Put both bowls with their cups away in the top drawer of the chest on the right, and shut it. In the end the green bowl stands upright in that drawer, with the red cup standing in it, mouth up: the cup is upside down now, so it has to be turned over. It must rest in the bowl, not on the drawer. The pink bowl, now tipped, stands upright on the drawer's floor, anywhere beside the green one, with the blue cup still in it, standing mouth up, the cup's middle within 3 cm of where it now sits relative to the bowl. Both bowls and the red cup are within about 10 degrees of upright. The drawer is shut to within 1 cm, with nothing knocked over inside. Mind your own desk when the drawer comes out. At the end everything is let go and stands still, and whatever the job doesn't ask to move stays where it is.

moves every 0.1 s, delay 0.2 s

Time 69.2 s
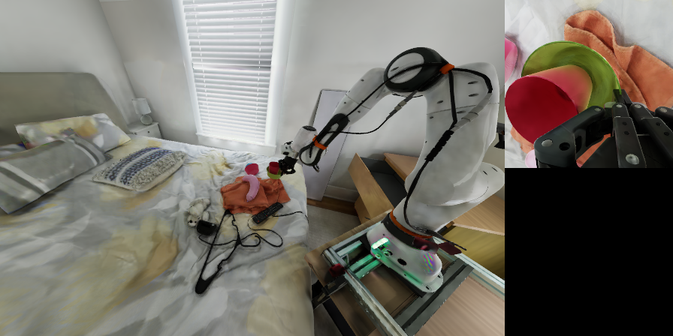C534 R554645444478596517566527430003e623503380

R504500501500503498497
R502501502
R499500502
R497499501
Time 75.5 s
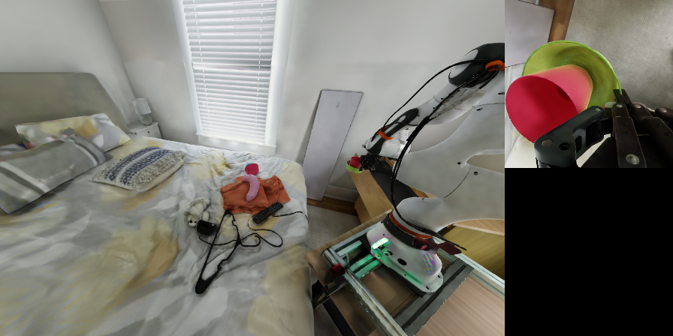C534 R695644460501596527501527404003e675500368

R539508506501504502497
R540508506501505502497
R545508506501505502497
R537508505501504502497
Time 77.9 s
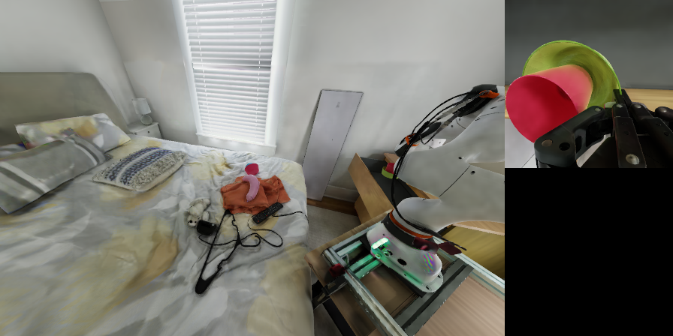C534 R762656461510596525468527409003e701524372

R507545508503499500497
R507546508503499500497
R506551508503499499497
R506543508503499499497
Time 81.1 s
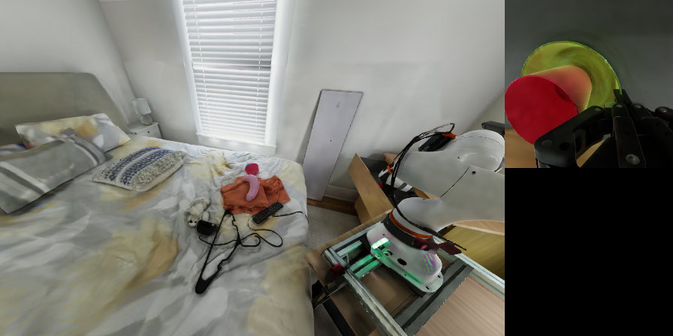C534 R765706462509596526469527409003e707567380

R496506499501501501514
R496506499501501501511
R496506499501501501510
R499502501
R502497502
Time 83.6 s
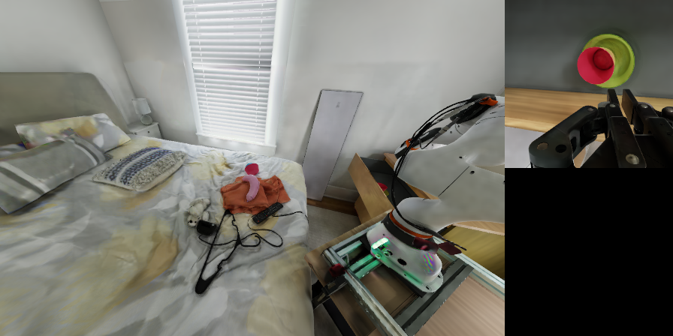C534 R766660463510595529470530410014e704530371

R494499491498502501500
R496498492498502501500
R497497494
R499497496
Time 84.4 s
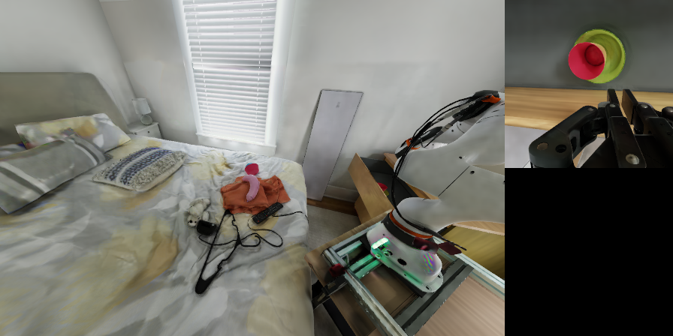C534 R764660460508596527468528410014e704528371

R501502501
R501502502
R501502502
R501502502
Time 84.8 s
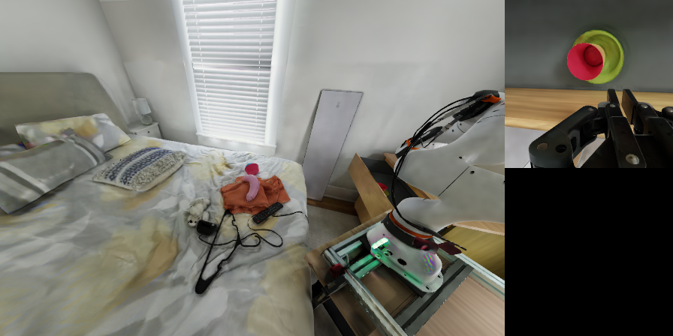C534 R764660460508596526468528410014e704527370

R501501502
R502501502
R502501502
R502501501
R502501501
R502501502
R502501502
R502501502
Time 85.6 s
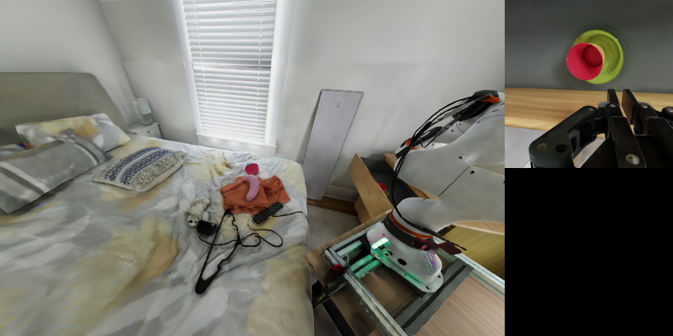C534 R764660460508596526468527409014e703527371

R496488503501499500540
R490475505501498500540
R475458506501496500540
R461443506500495500540
R448448501499494501533
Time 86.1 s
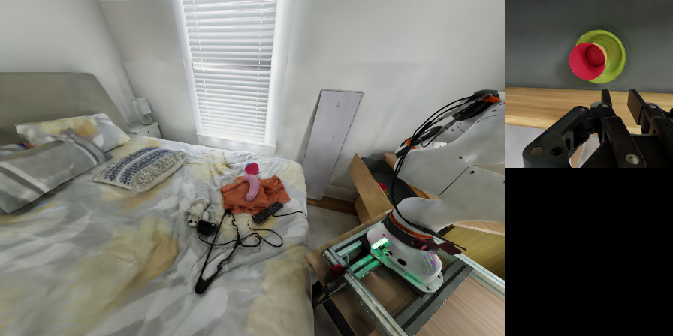C534 R764658462509596527469528409032e703526371

R441458494498494501523
R439471490498495501514
R452483487498497501500
R453489487499497501500
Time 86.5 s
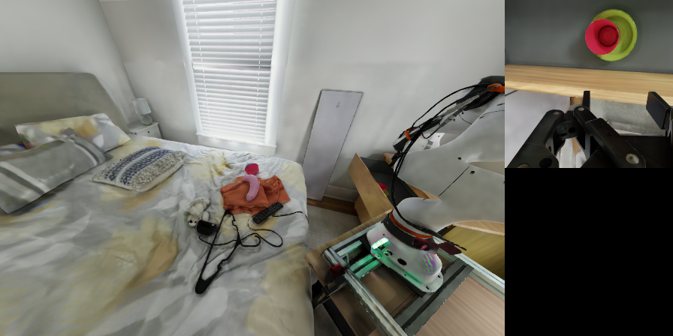C534 R753645467508595529474530408068e697517369

R452492489
R448494491501497500500
R456494492
R454493493501497499500
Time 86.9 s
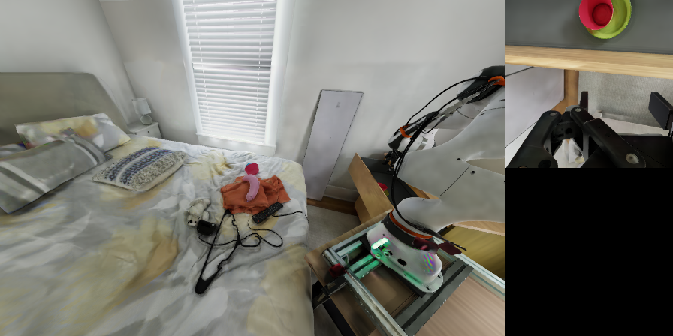C534 R740643466506596527476528407070e692511369

R453492493501497499500
R449492493501496499500
R458492493501497499500
R457492492501497499500
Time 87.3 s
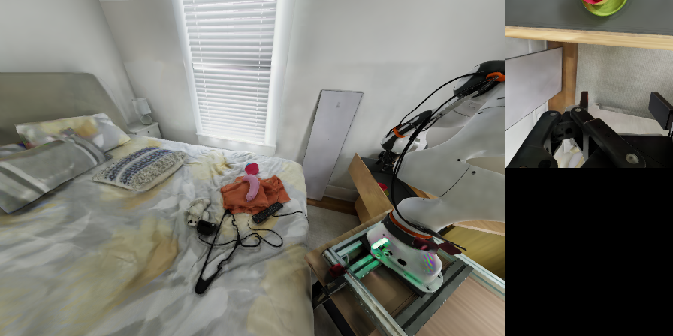C534 R727643467505596528479528406070e687508369

R456492492
R451493492501497499500
R460493492
R460493492500497499500
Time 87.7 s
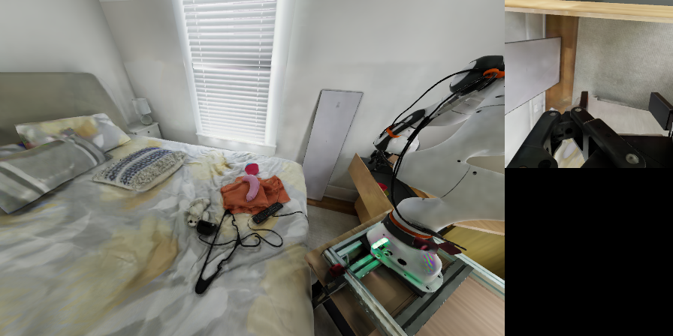C534 R715643468503596528482528406070e683505370

R460493491500497498500
R455493492501497498500
R462493492
R461493491501498499500
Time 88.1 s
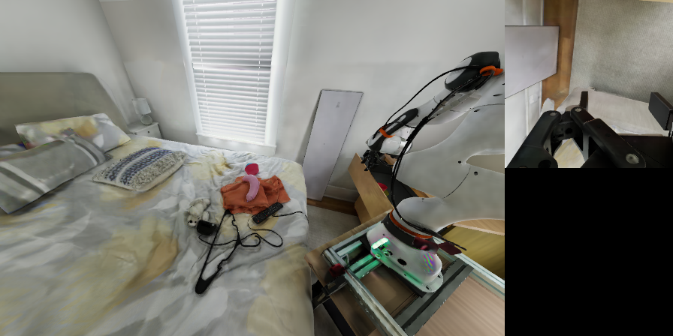C534 R702643468502596528485528405070e678503372

R460492491501497499500
R456493492501497499500
R464493492501498498500
R463493492501498498500
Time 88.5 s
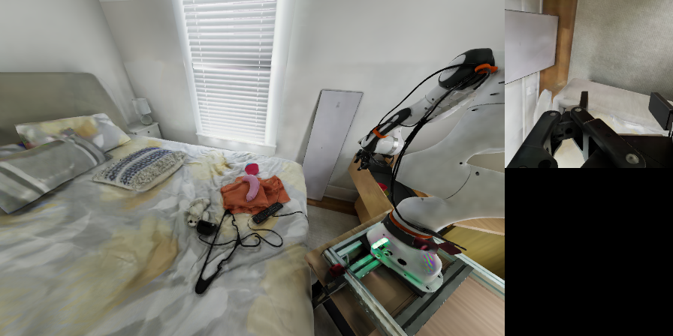C534 R690643469501596528488528405070e672501373

R461493492501497499500
R456493493501497499500
R465493492502497499500
R463493492502497499500
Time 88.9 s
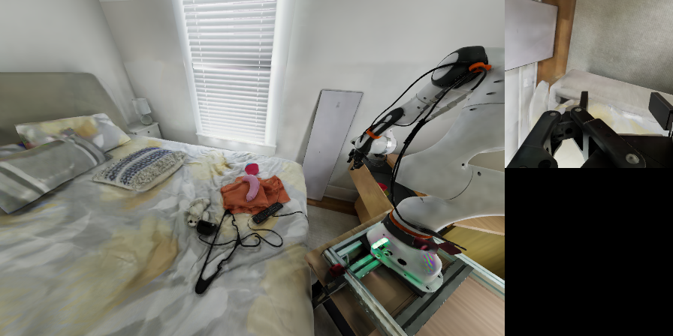C534 R678643470501596528491528404070e667500374

R462493492502497499500
R457493493501497499500
R465493493
R463493493501498499500
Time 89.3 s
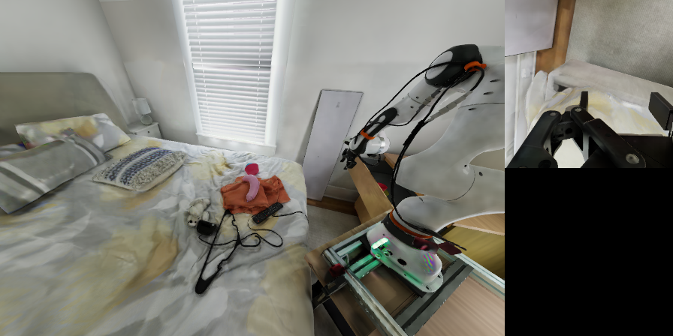C534 R666642470500596528494528404070e661499376

R462494493502498499500
R458494493502497499500
R465494493
R464494493501497500500
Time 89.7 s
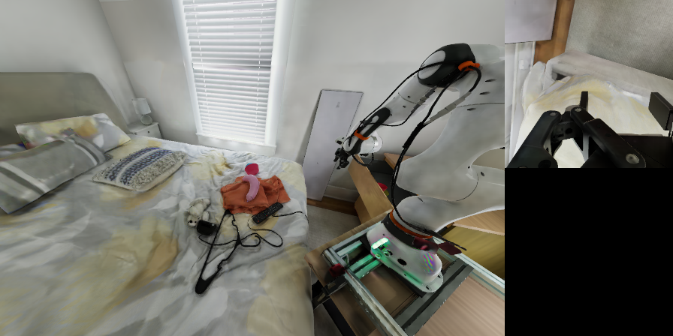C534 R654642471500596528496528404070e655498377

R463493494501497500500
R459494494501497500500
R467494494
R465494495501497500500
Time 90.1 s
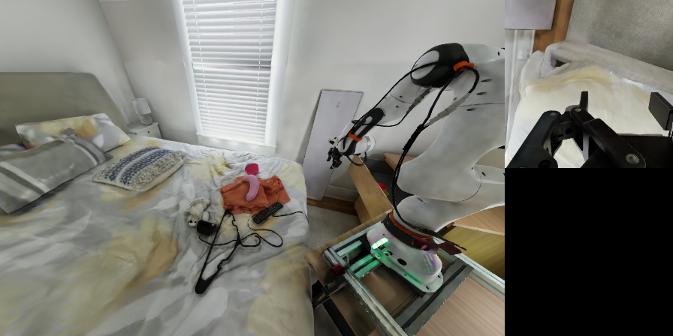C534 R642642471499596529499529404070e649498378

R464494497501497500500
R459494498501497500500
R467494499
R465495500501498499500
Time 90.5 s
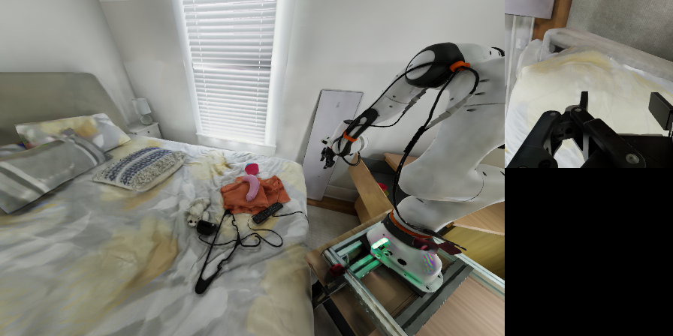C534 R630642471498596529502529404070e644498378

R464496500501497499500
R459497501500497499500
R467499500
R466500501499497499500
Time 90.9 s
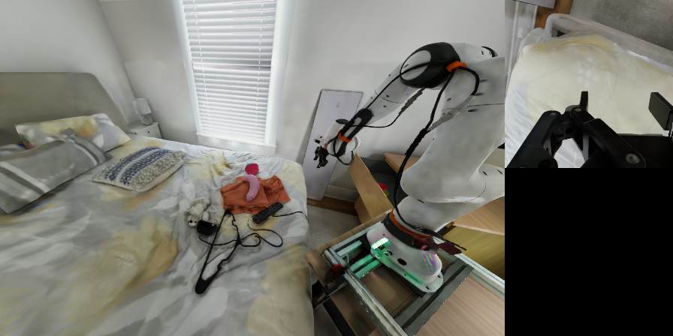C534 R617640471497595530505530405070e639498378

R465502502499497499500
R460502503499497499500
R467503503
R465503503500498499500
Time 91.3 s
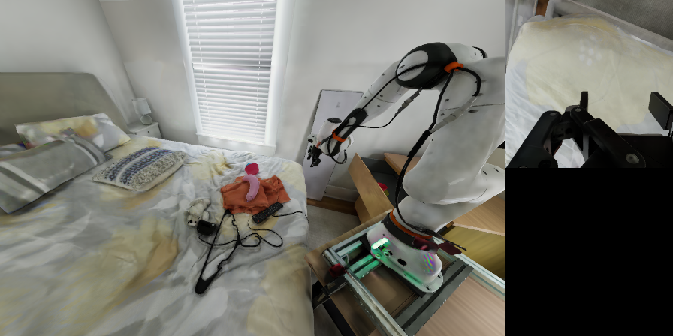C534 R606640471496595530508530405070e634499378

R464503503500497499500
R459503503500497499500
R467503503499497499500
R465503503499497499500
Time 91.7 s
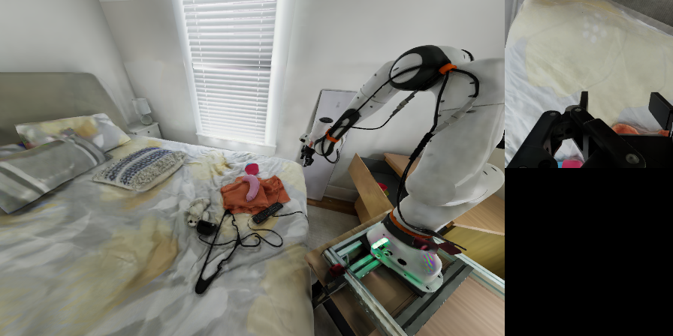C534 R594640472495595530510531405070e629500378

R463503504499497499500
R457503504499497499500
R464503503
R462503502499498499500
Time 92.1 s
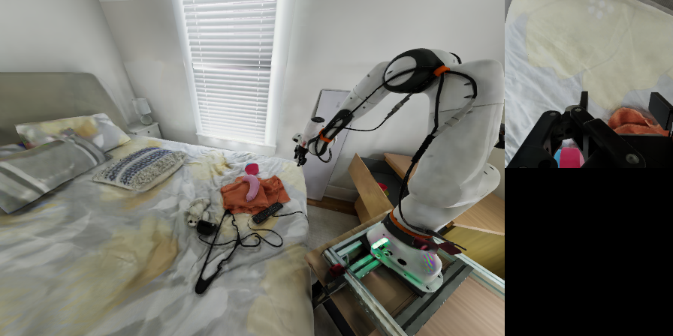C534 R582639473495595530513531406070e625502379

R460503503499497499500
R455503503499497499500
R463503503
R461504503499497500500
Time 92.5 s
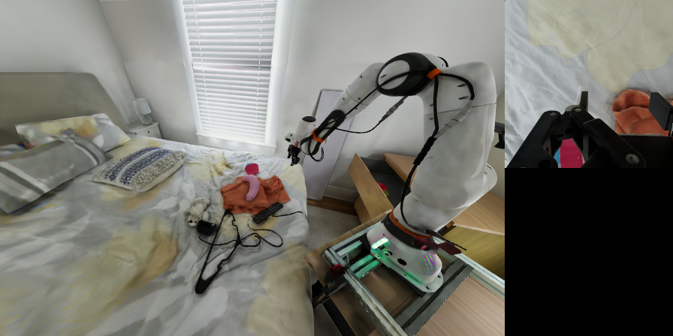C534 R571639473495595530516531406070e620504380

R460504503499497500500
R455504503499497500500
R463504503
R460504503499497500500
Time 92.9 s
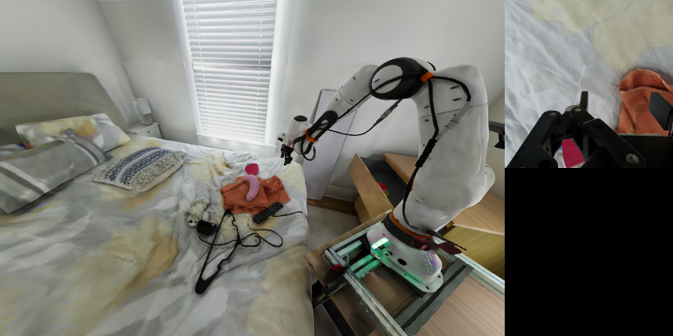C534 R559639474494595530519531407070e615507381

R459505504499497500500
R454505504499497500500
R462505504
R460507505499498499500
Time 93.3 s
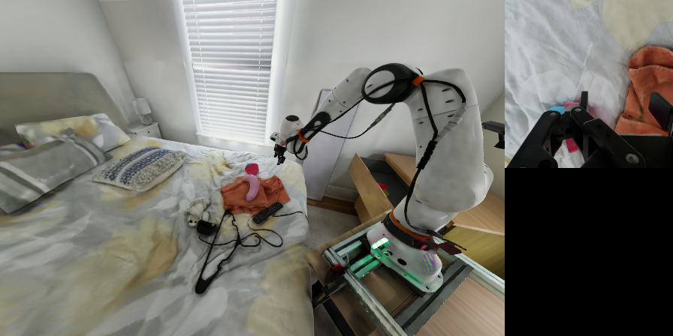C534 R547639475493595531522532408070e611511382

R458508506499497499500
R453509508499497500500
R461509507499497500500
R460511508498497500500
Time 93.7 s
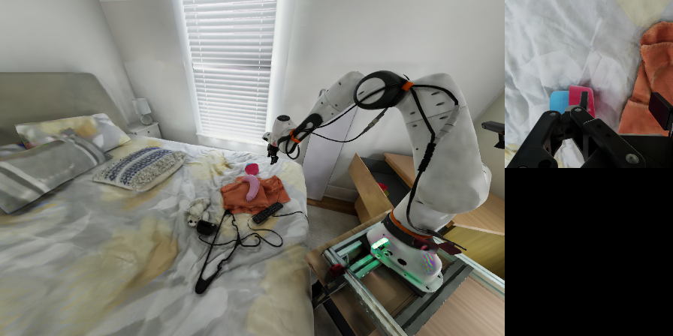C534 R535639476492595531524532408070e606515384

R462512509498497500500
R462511510498497500500
R464511509498497500500
R472509508498497500500
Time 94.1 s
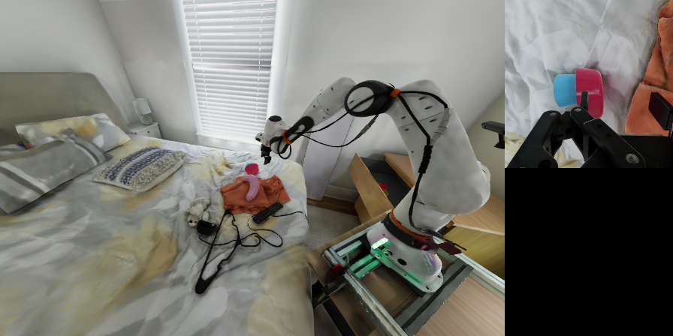C534 R524641478492595531527532409070e601522386

R476509506498497501500
R480508506498497501500
R482507504498497500500
R484506503498497500500
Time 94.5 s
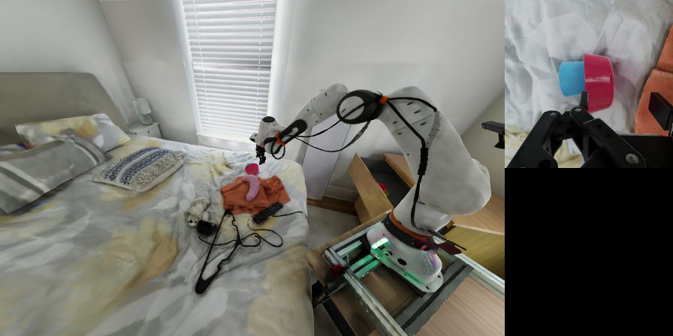C534 R517643480491595531528532410070e598528387

R485506502498497500500
R486506501498497500500
R487506501497497500500
R488505501497497500500
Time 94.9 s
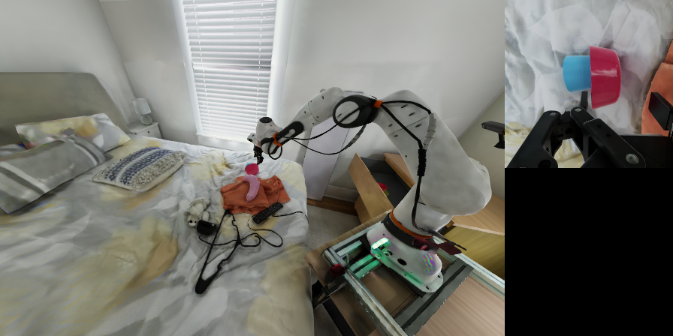C534 R513644481491594532528533410070e596532388

R491505500497497500500
R494504500497497500500
R496504499497497500500
R497503498497497500500
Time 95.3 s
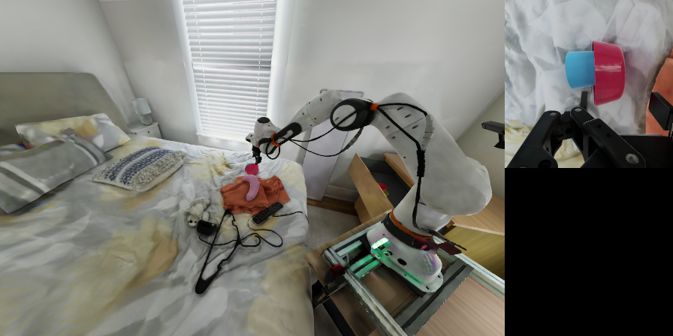C534 R510644482491594532528533410070e595534388

R497503497497497501500
R497503497497497501500
R498503497497497501500
R499502498498498501500
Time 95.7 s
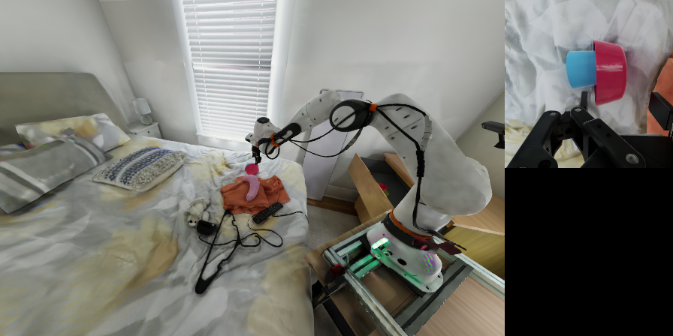C534 R510644482491595532529533410070e594535388

hold
hold
hold
hold
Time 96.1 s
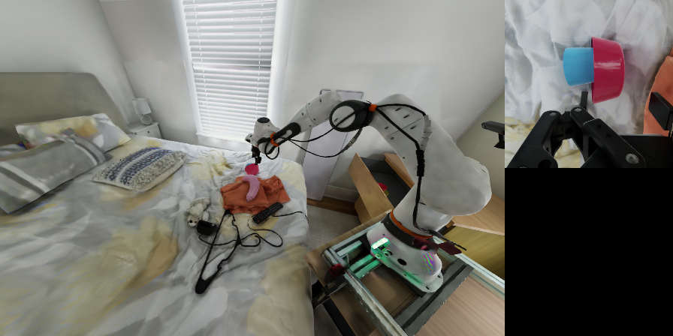C534 R509645482490595530531531410070e595536389

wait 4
R499511504500499500500
R497522508500498500500
R496534513500497500500
R494542517500497500500
R492543518
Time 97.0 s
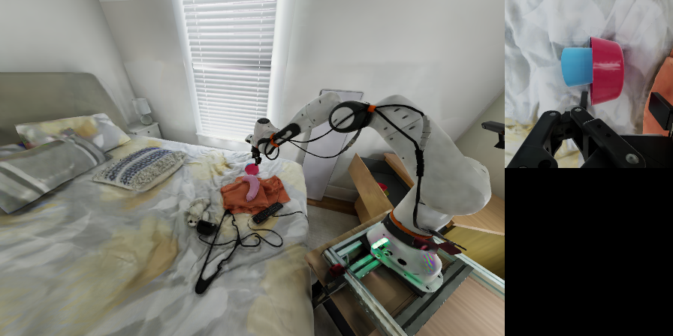C534 R509648482490595529532530410070e594538390

R491541518
R493530509499499501500
R496519501498499500500
R499509493496499499500
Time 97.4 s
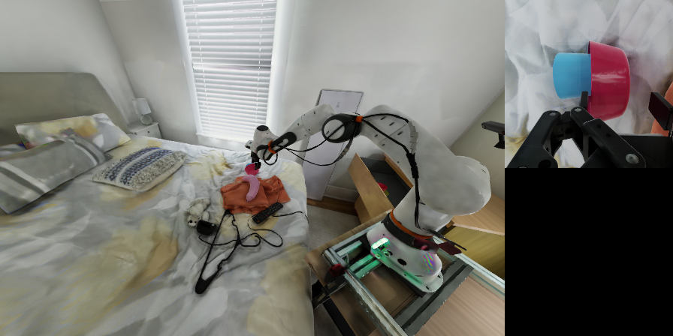C534 R509660485490596528534529411070e593548392

R502502488496500498500
R503498489496500498500
R504500489496500498500
R506501489496500498500
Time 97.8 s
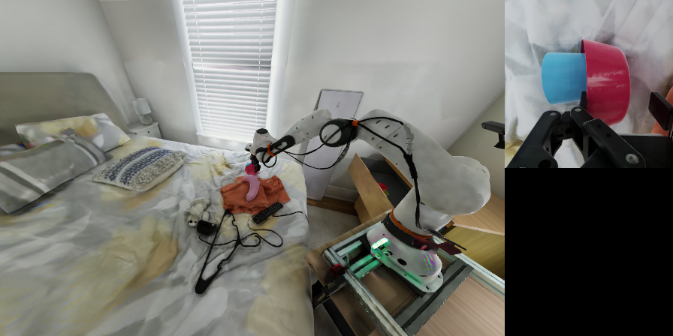C534 R509664484490596525534527410070e593553393

R507502488496500498500
R507501490497499498500
R507503490496499498500
R507504490496499498500
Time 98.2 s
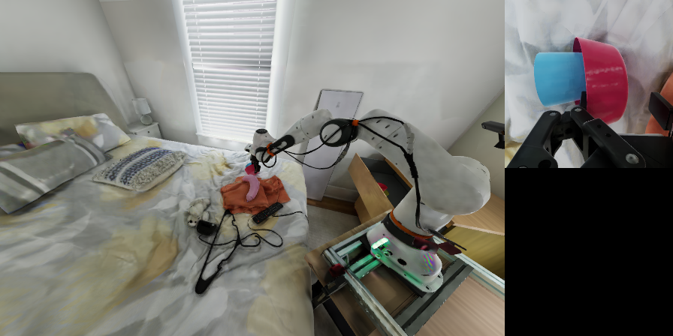C534 R509665482491597523534524409070e593553393

R507506489496500498500
R506506490496500498500
R505505492497500498500
R504504494
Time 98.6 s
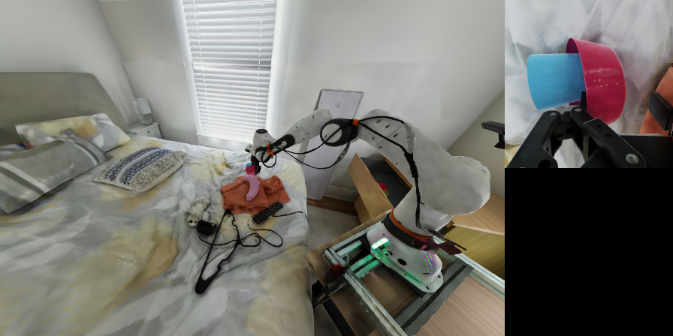C534 R510666480492598520535521409070e593553393

R503502496
R503501496
R503501497
R503501497
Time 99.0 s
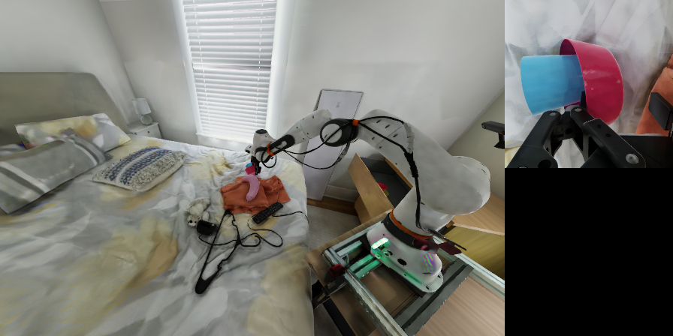C534 R510667479493598518535520408070e593553393

R502501497
R502500498
R501500498
hold
hold
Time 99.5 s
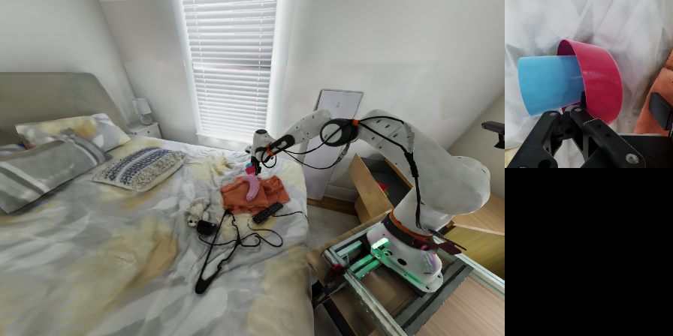C534 R511667479493598518535519408070e593553393

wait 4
R501504500498500499460
R501510499495500498460
R500515500494500498460
R497518504493500498460
R495516507496500499460
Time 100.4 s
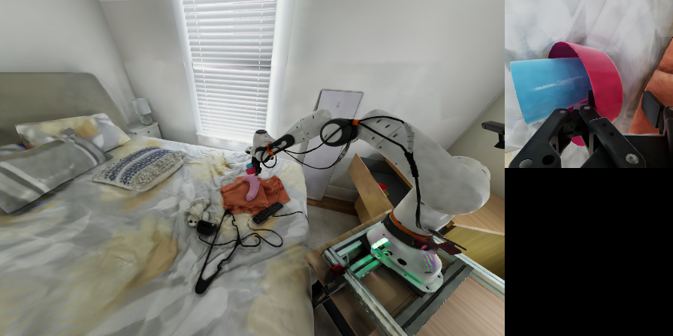C534 R512668477495599514535515408051e593554393

R494512509498500500464
R494509509500500501475
R494505508501500501485
R495503507501501501495
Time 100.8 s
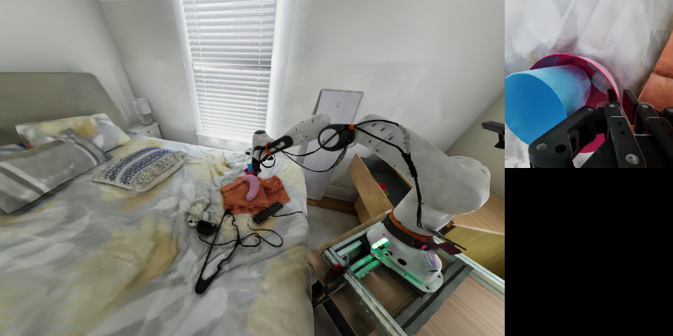C534 R512672476497600509536509407010e593559394

R495502507
R497489504
R498477502
R506457495503500501497
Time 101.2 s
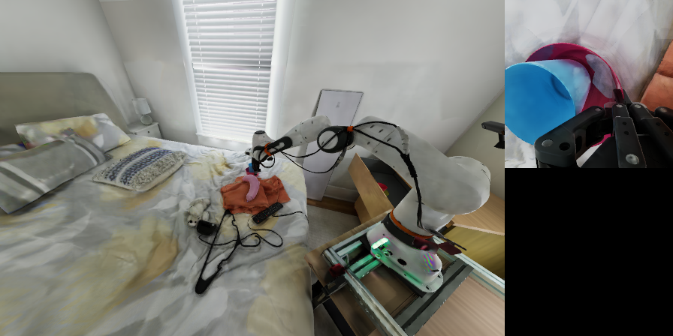C534 R512672477497600508536509407002e593561394

R514439490504500501497
R528427483507500502497
R541423476508501502497
R541442475507502500497
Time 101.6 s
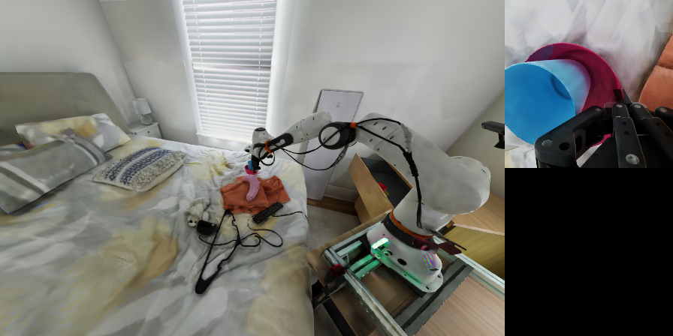C534 R510665478494599510537512408002e594554393

R551448468507502499497
R554450465508502500497
R551451469509502501497
R550450472509503501497
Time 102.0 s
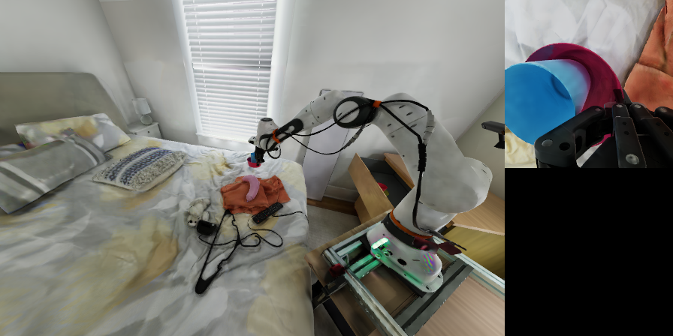C534 R516648474491598515537517409002e600533391

R541461478507503500497
R531473483506503500497
R522484488505503500497
R516490492504502500497
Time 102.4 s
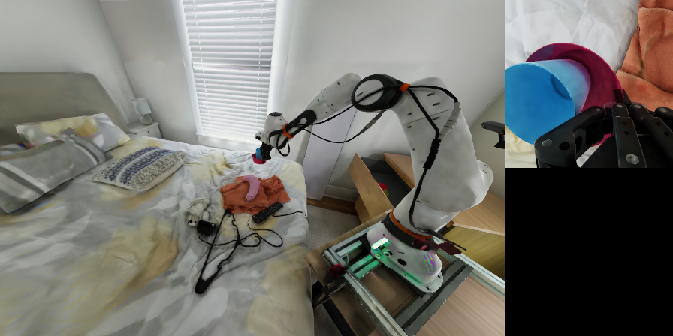C534 R525637469490598520537522410002e606518386

R513493495504502500497
R511492498504502500497
R511493497503502500497
R509496495
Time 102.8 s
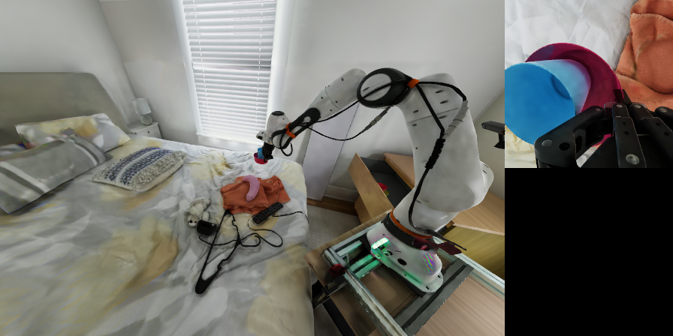C534 R527635468490597522536524410002e608514383

R506500494
R503503495
R501504498
R499503500
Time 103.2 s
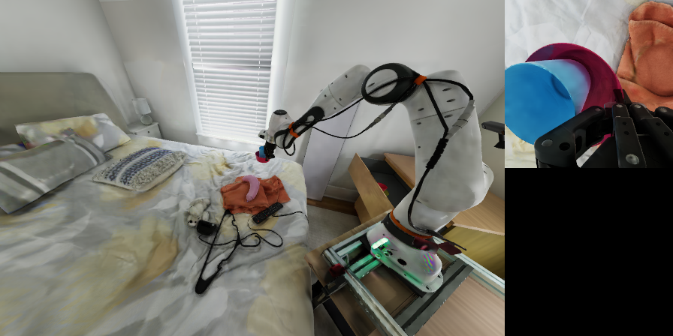C534 R530633467491597524535526410002e609511382

R498502502
R497501502
R497501502
R497501502
R497501502
R497501502
R497501502
R497501502
R498501502
R498501502
R499502502
R499502501
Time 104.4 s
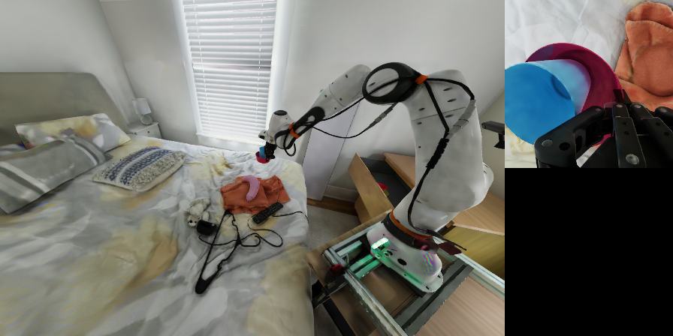C534 R530634466491597524535526410002e609511381

hold
hold
hold
hold
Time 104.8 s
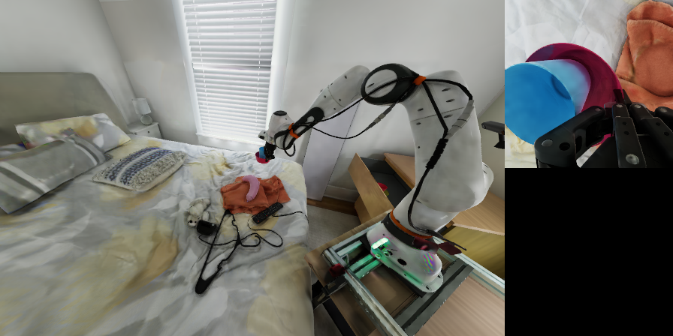C534 R530634466491597524535526410002e609512382

hold
R515499498500501500497
R528499497500503500497
R543499495500504500497
R553498491500504501497
R558495487500505501497
R547493485500503501497
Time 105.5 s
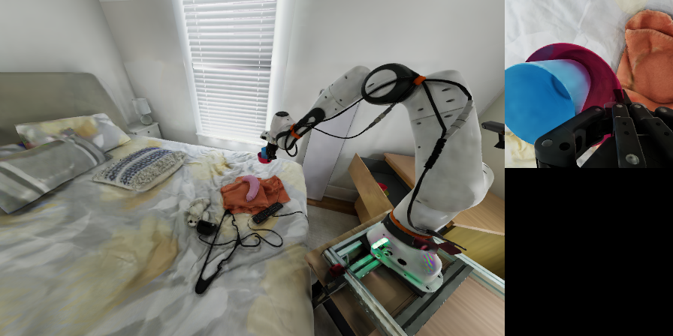C534 R535636468492597524533526409002e610511382

R547492483500503500497
R548491482500503500497
R553492483500504500497
R545493485
